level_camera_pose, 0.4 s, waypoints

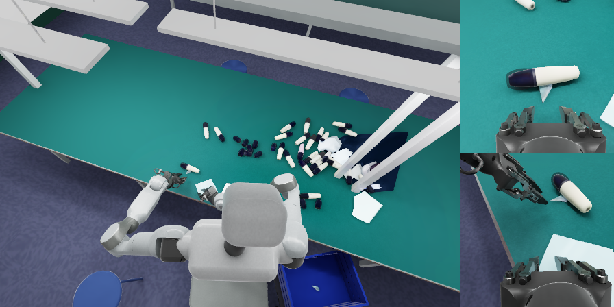R -179 1427 518, -52 73 44, 70 8 71, 29. L -294 1422 626, 32 77 56, 87 0 -50, 43. Camera 1454, 1 87 49, 100 -1 0
R455857380448573544570508571029 L427856407532577556587500450043

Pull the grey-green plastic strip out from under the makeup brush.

R453859381448573544570508571030 L427856407532577556587500450042
